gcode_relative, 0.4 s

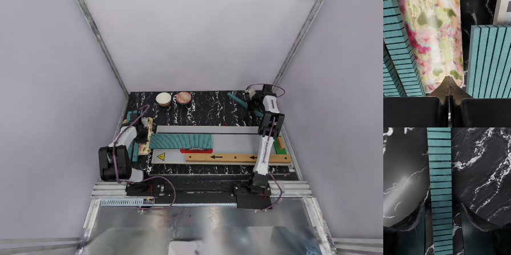R 596 -394 22, 53 34 -78, 70 -70 17, 47. L 257 334 68, 34 1 -94, 1 -100 -1, 0. Camera -219 7 979, 54 3 -84, 3 -100 -2

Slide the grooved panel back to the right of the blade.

T1 G91 G1 X0.0 Y0.0 Z0.0 A0.0 B0.0 C0.0 S47.5
T2 G91 G1 X4.5 Y-20.5 Z0.1 A-0.3 B-0.1 C3.7 S0.0
